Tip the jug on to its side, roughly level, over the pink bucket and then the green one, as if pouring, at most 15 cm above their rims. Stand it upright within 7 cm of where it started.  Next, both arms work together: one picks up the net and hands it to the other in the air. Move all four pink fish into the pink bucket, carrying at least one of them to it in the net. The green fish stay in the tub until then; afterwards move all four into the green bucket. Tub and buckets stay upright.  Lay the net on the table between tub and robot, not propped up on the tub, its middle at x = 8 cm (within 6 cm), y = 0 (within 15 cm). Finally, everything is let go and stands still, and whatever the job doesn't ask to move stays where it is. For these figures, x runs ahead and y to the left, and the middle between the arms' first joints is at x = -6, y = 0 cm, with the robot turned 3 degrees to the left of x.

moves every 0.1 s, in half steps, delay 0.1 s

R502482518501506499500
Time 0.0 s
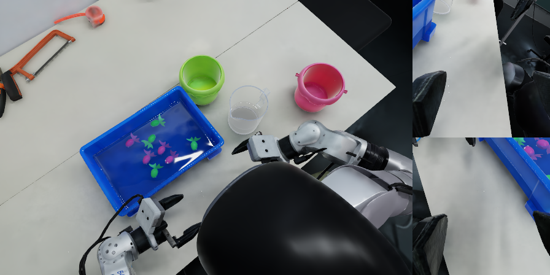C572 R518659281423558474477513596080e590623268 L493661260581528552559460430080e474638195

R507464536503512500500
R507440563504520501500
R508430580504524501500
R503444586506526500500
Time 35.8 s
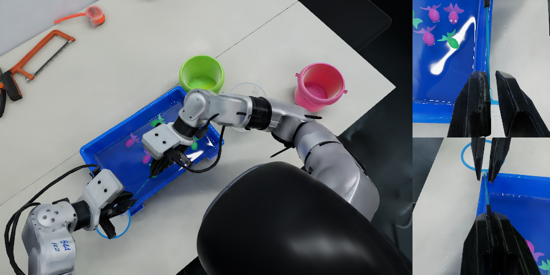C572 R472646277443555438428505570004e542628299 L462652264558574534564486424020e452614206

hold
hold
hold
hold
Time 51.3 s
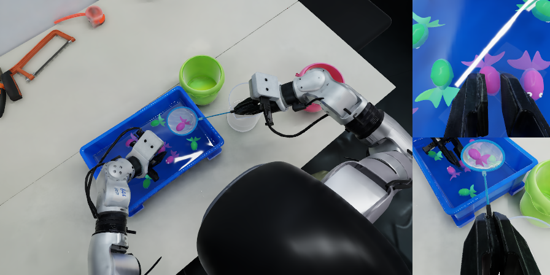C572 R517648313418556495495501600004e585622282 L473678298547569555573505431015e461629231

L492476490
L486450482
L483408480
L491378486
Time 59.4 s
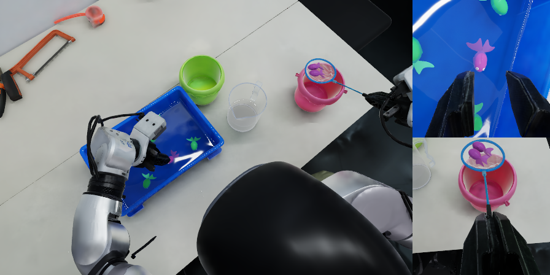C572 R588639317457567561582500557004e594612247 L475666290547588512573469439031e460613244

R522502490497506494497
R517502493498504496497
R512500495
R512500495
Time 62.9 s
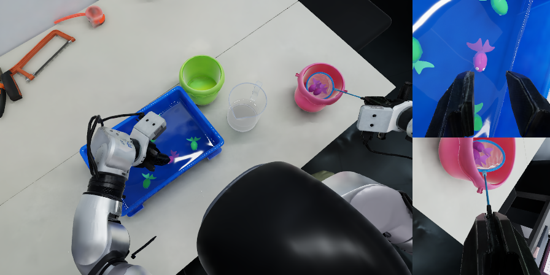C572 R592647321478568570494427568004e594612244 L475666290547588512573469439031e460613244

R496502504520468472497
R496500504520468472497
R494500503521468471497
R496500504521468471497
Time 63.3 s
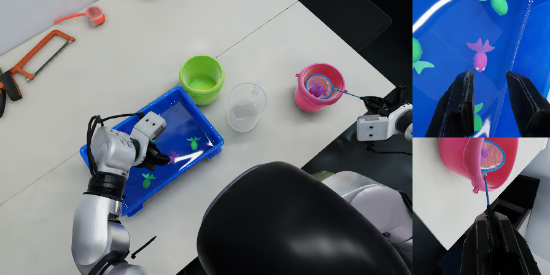C572 R592647321476563574469423556004e594613244 L475666290547588512573469439031e460613244

R494500503521470471497
R496500504520470472497
R493500505521470473497
R494500503520468472497
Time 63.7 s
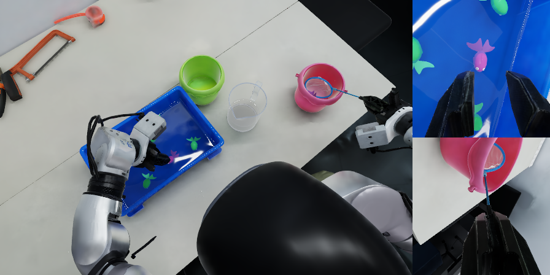C572 R591647322473559576446425539004e593614245 L475666290547588512573469439031e460613244

R494498503521468471497
R496500502521470471497
R493498505515478481497
R493498505507490493497
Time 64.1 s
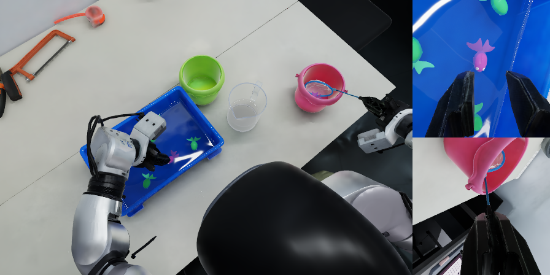C572 R591647322469555578429432520004e593614245 L475666290547588512573469439031e460613244

R494498503
R494496503
R493496505
R494496503
R494496503
R494496503
R494498503
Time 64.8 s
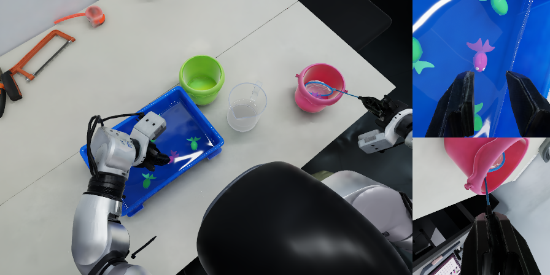C572 R590647322469555578427434517004e593614246 L475666290547588512573469439031e460613244

hold
hold
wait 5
R501494499497506506497 L504518501
R501486499492512512497 L508534500
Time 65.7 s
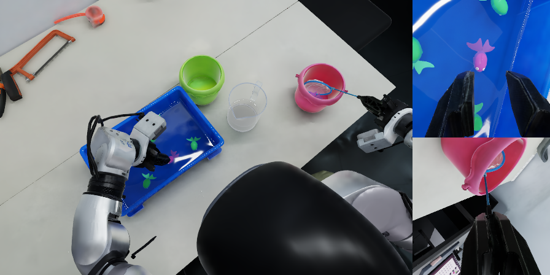C572 R590647322468554578428433517004e593614246 L475666290547588512573469439031e461614244

R503478497487520520497 L513548501
R504470496482526526497 L510552501
R503466497483528531497 L510546501
R504466498482530532497 L506540500
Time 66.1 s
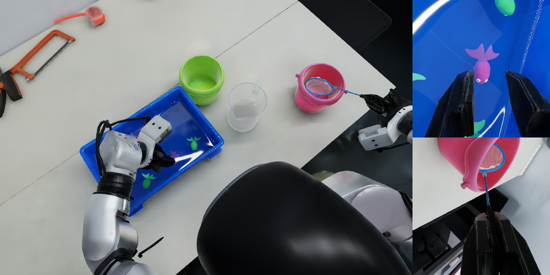C572 R590644322471558576438428531004e594612245 L478673290547587512573469439031e463617245

R504464498483530531497 L504530498
R504464496482530532497 L504524498
R503464494485530535497 L503516497499502501494
R504462496486530536497 L503512497499502501494
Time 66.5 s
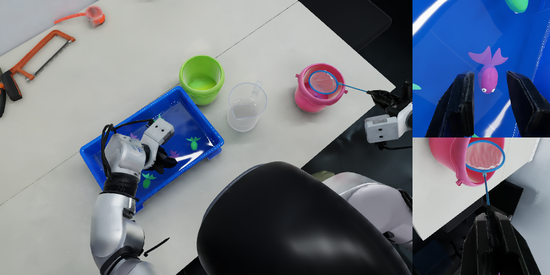C572 R591638321474561575459423549004e595607244 L478677291547587512573469439030e464619246

R501464496488530537497 L501508496500502500488
R500464494489528536497 L501508496500502500488
R481468497492522539497 L501506496500502500489
R469476496492518539497 L503506497499500501491
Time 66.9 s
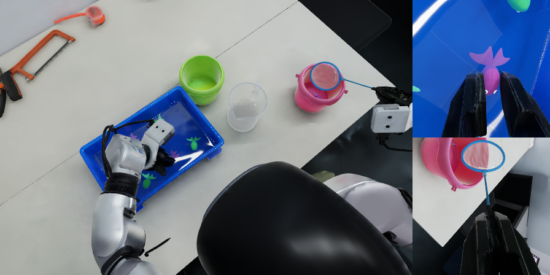C572 R591633320473562574484422560004e595603242 L478678290547587512573469439016e465620246

R445486496494512543497 L503504497499500501492
R429496495495508544497 L501504496497500500492
R447502496496506531497 L503504497499500499495
R446504497497504530497 L501504499499500499504
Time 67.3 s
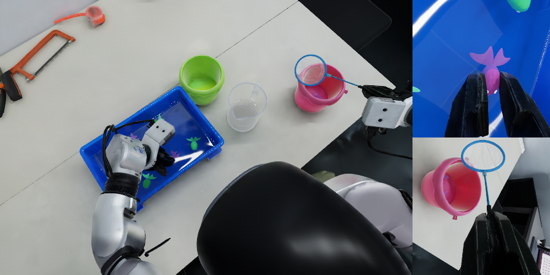C572 R581631319463557573507423563004e594603240 L478678291547588512573470439014e465620246

R439506499497502533497 L501504499
R445506499499502528497 L500504497
R442510499496502529497 L494480495
R435514500495502533497 L488456495
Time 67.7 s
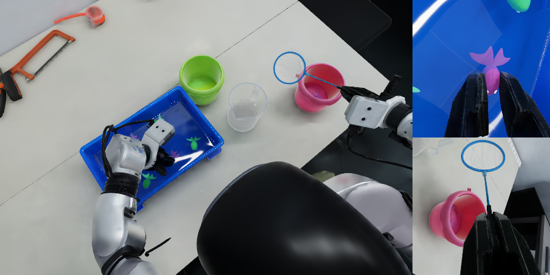C572 R571632319454551573520426565004e594606240 L478678290547587512573469439014e464619246

R443512500494500530497 L490452496
R449514500493500526497 L493436502
R449516500493498526497 L496424502
R439518502493496529497 L490410502
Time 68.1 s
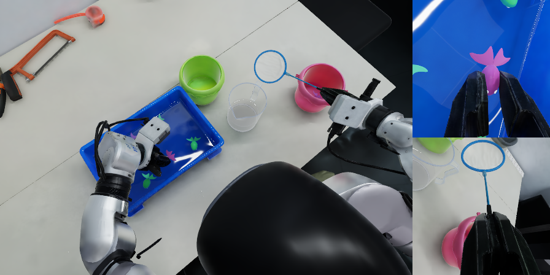C572 R560634320445545571532433567004e593610242 L475670289545588511573470439014e461615244

R443518500490494526497 L500408503
R447516496488492522497 L501408501
R449514491487490520497 L504408501
R466510493492494515497 L506438503
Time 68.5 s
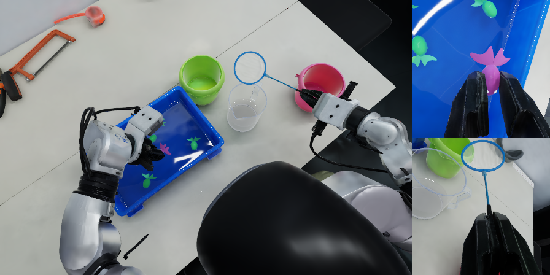C572 R551637320436540566539443572004e593614245 L474655289545589511573470439014e458608244

R465504488489486512497 L504466501
R458500481484478512497 L503486503
R452498473476470508497 L502486504
R457498470473468506497 L500488506
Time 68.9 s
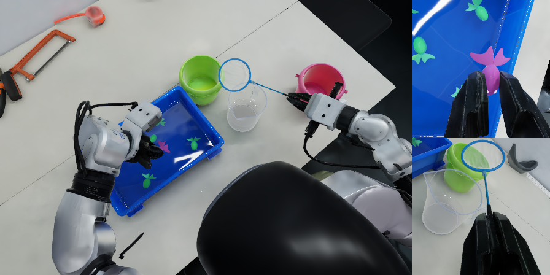C572 R543638317427540556535451580004e594615249 L475651289546588510573469439014e458605244

R457498467473466503497 L500488506
R456498468475464501497 L500490506
R453504468474464498497 L500494503
R452510470474466496497 L499496501
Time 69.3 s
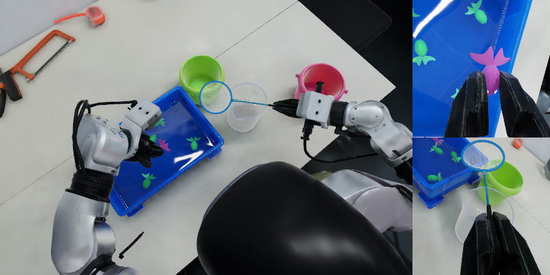C572 R535638312417547531515466593004e596612257 L475650289547588511573469439014e458604244

R447518469474466493497
R445524469473468491497
R446528470474470490497
R453528474475474491497
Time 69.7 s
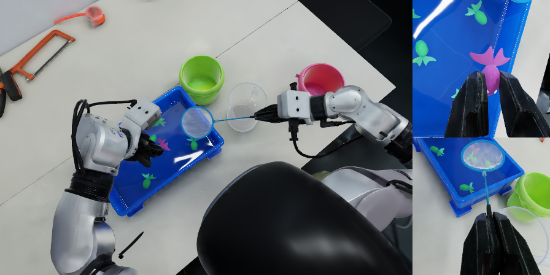C572 R525640306416553505493479598004e595611269 L475649289547588512573469439014e458604244

R462526479480480493497
R468522485484484494497e480494549
R474518487487488494497e481494539
R478514491490490496497
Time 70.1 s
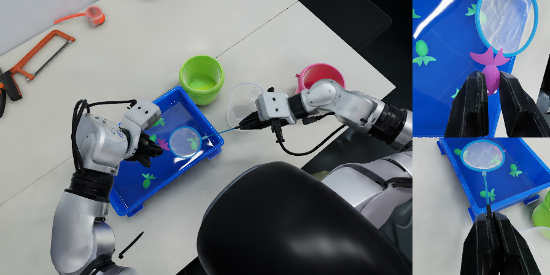C572 R518644302419557487478491597004e591610280 L475649289547588512573469439014e458604244

R481510494493492499497 Le500488500
R486510495494494497497 Le500488500
R484508497496494499497
R484508497496494499497 L501506499
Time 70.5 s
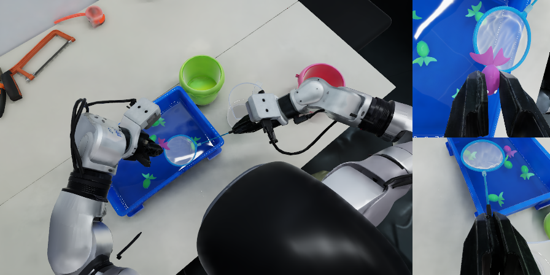C572 R515646300421557480473496596004e589610284 L475649289547587512573469439014e458603244

R484506497496492499497
R491506498497494497497
R496504502
R497500503
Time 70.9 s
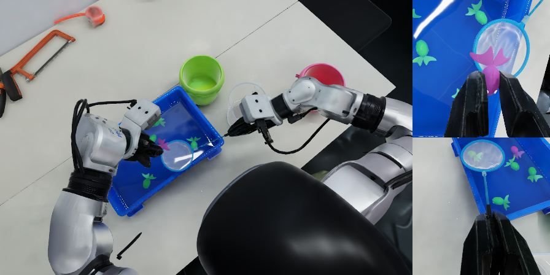C572 R513647299422558475470500595004e587611287 L475649289547588512573469439014e458603244

R496496504
R496496504
R496494504
R496496504
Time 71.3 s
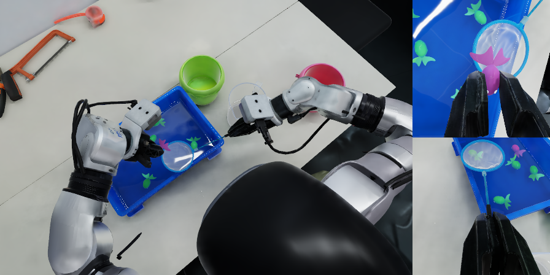C572 R513647299422558475470500595004e587611287 L475649289547588511573469439014e458603244

R499498504
hold
hold
hold
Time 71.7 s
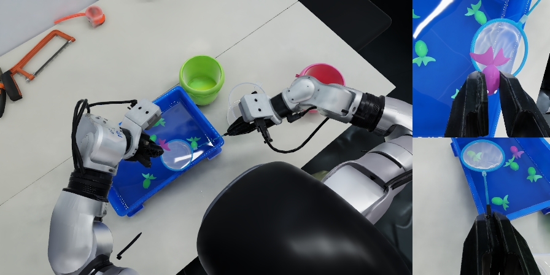C572 R512647300422558476470499595004e586611287 L475649289547588511573469439014e458603244

hold
L515502498
L527504497
L535504494
L529504494
L520510496
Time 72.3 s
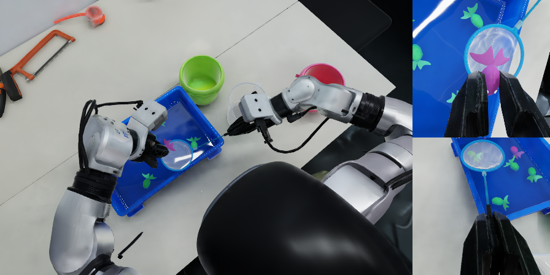C572 R512647300422558475469499595004e586611287 L478650289546588512573470439014e458604244

L513514498
L507518498
L507518498
L506516500
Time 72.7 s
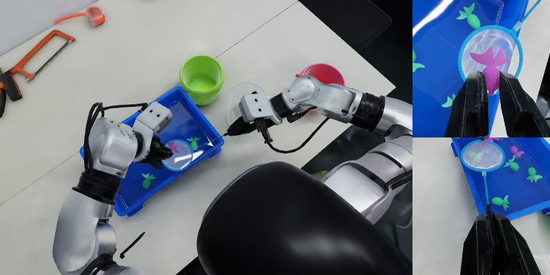C572 R513647300422558475469499595004e586611287 L480652289546588512574469440014e458605244

L506514500
L503508500
L503506500
L503504500500502500514
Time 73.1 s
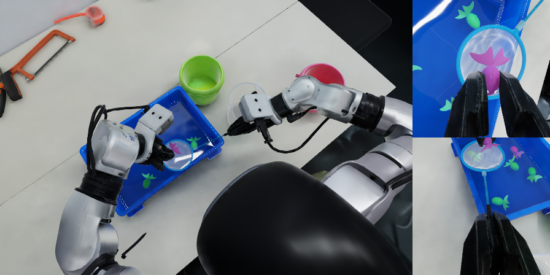C572 R513647300422558475469499595004e586611287 L480654289547588512573469439014e458606244

L503502500500500500512
L501502499500500500507
hold
hold
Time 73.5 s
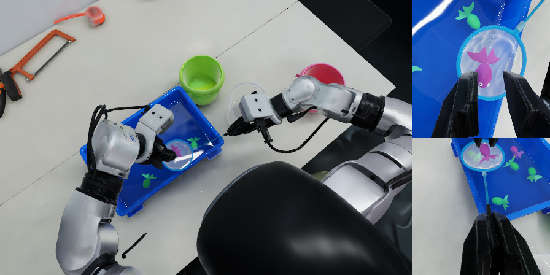C572 R513647300422558475469499595004e586611287 L481654289547588512573469439025e458606244

hold
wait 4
L493486502503500503500
L489470503504500504500
L465472512516498512506
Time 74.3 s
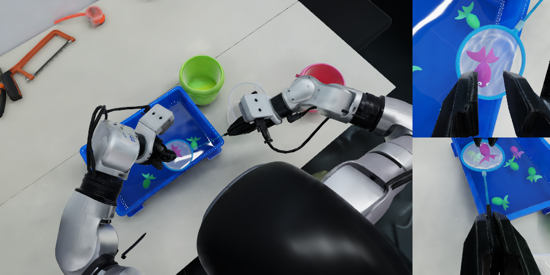C572 R513647300422558475469499595004e586611287 L480653289546588512573470439025e458606243

L447484517526496516506
L432494522535494521500
L432496525537494522500
L439498529538496524500
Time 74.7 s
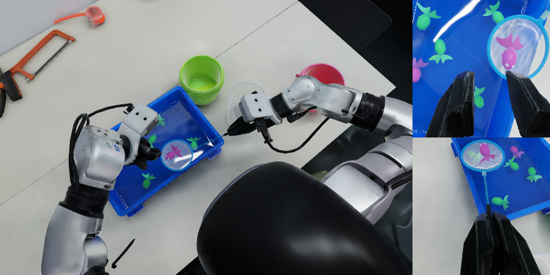C572 R513647300422558475469499595004e586611287 L471651291537589526578485439031e455606238

L439502529537496525500
L443514527537496525500
L447522525538496524500
L457530521537496522500
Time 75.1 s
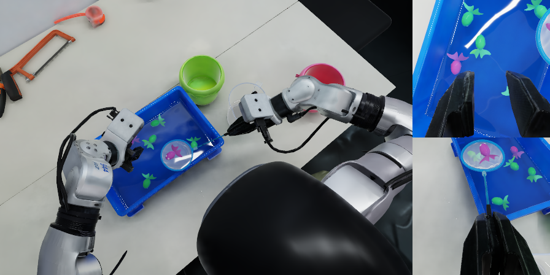C572 R513647300422558475469499595004e586611287 L460655294523586545581508441031e452609231

L467528521532498521500
L475524518528498517500
L484510515519500512500
L488508511516500509500
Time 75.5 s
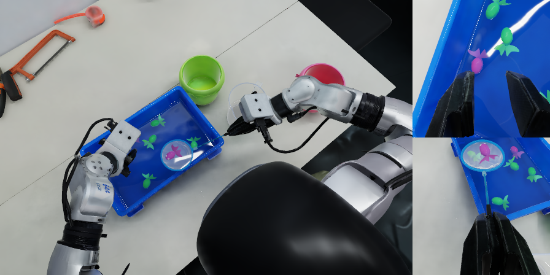C572 R513647300422558475469499595004e586611287 L454661296514580559580526446031e453616226

L485508508513498509500
L485514505512498508500
L485510508512498508500
L488510508510498507500
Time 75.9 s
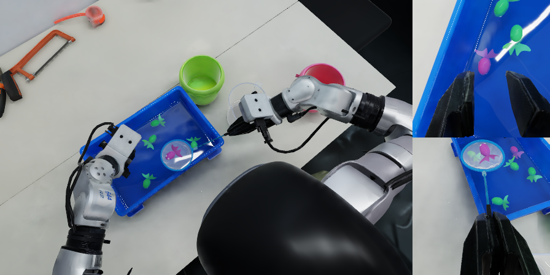C572 R513647300422558475469499595004e586611287 L452664297509576564579534449031e453618224

L492512506510498507500
L492512506509500505500
L493508505507500504500
L496504504
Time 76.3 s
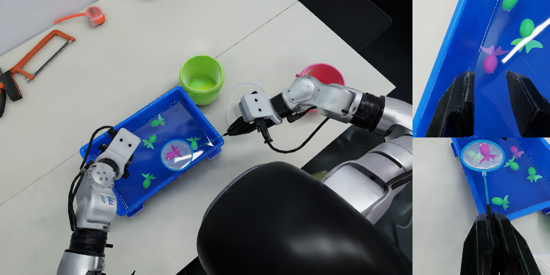C572 R513647300422558475469499595004e586611287 L450666298506573568578539452031e454620223

L501502501
hold
hold
hold
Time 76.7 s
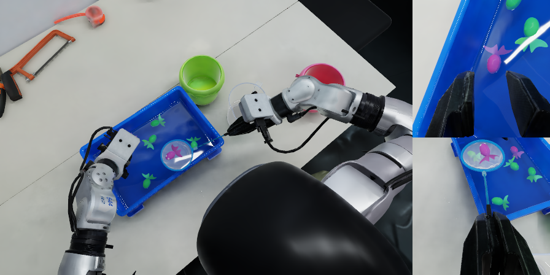C572 R513647300422558475469499595004e586611287 L450666298505572569578540452031e454621223

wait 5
L500514506
L502526513
L499540516
L492544515
L495542514
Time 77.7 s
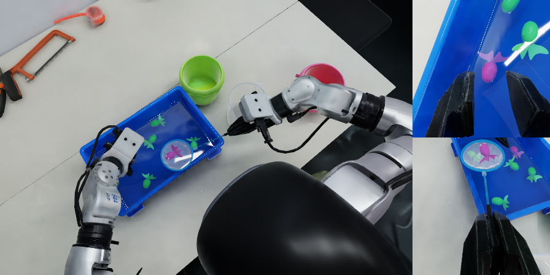C572 R513647300422558475469499595004e586611287 L452671301506572569578540452031e456623226

L491536510
L490532508
L493528507
L496522504
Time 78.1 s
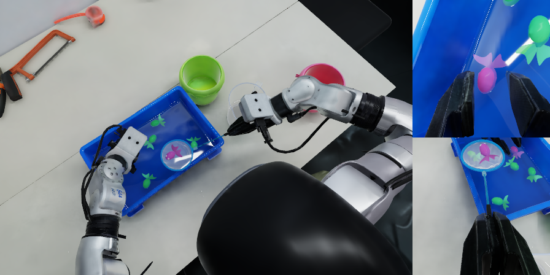C572 R513647300422558475469499595004e586611287 L451677303506572570578540452031e458625230

L496516502
L496508502500500500494
L497506500500500500494
L499502499499500501488
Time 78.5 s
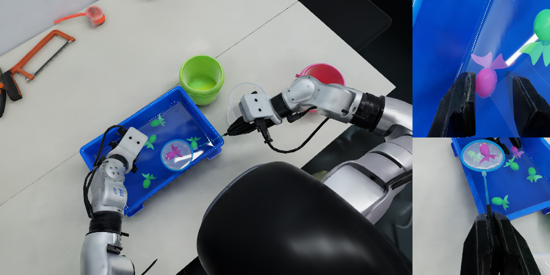C572 R513647300422558475469499595004e586611287 L451679304506571570578540452027e460626231

L500502497499500501488
L501502499499500501488
L497502497497500500491
L497502497497500500493
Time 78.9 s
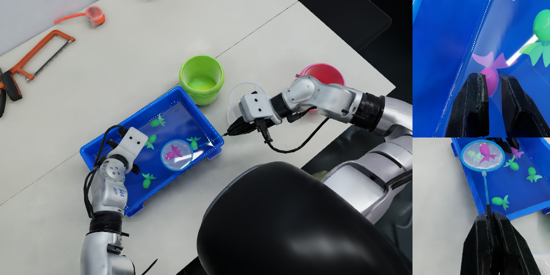C572 R513647300422558475469499595004e586611287 L451679304506571570578541452014e460626231

L497502497499500499495
L499502499500498500495
L498476487500498500504
L496450478
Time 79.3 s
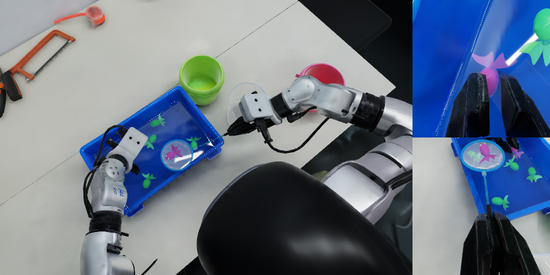C572 R513647300422558475469499595004e586611287 L451679303505572569578541452013e459626230

L510408477
L519382482503504494500
L519368491503504494500
L520364499504504496500
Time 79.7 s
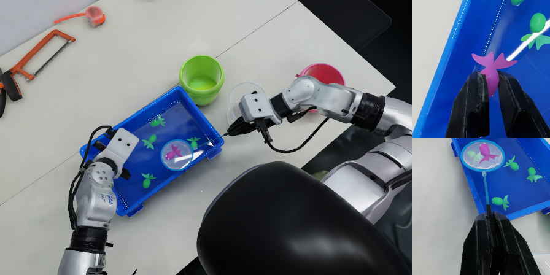C572 R513647300422558475469499595004e586611287 L448664298503573568578541453013e454619224

L516410503504502496500
L511458502
L506490503
L502490504
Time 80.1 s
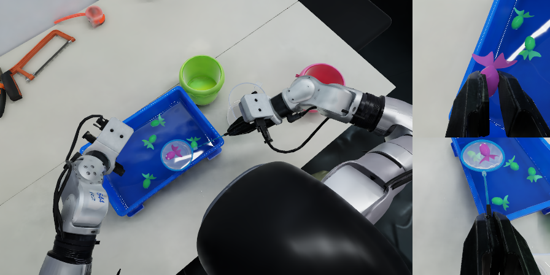C572 R513647300422558475469499595004e586611287 L450651298504573569578541452013e451613223

L503490506
L502492504
L502494504
L503496503
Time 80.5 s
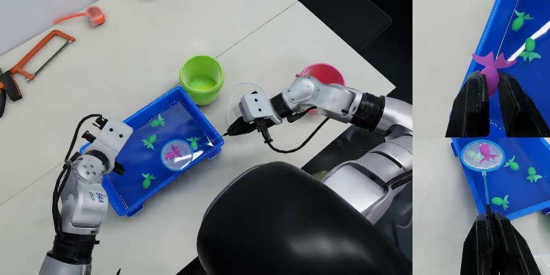C572 R513647300422558475469499595004e586611287 L450650298505572569578541453013e451613223

hold
hold
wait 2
L521500492496510496500
L543500485493518493500
